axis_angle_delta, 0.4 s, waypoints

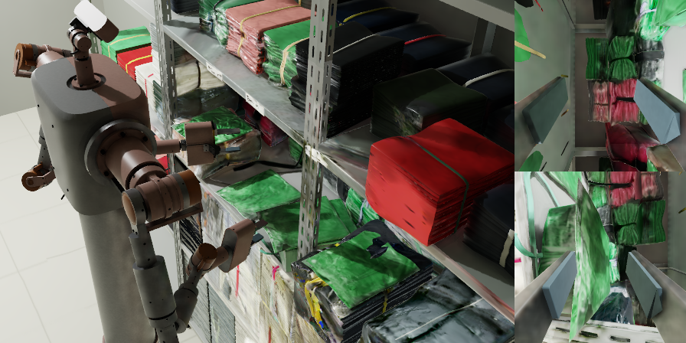R 396 -146 137, 92 34 -19, 23 -7 97, 45. L 465 107 293, 93 -37 0, 0 1 -100, 61. Camera -386 -1361 1378, 44 69 -58, 84 -54 0

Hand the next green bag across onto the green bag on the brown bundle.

right position: 0.5 -0.3 -2.5; rotation: 0.56 -0.58 0.59 0.1; gripper: 4.5
left position: -0.1 -0.2 0.3; rotation: -0.57 -0.06 -0.82 0.2; gripper: 6.0
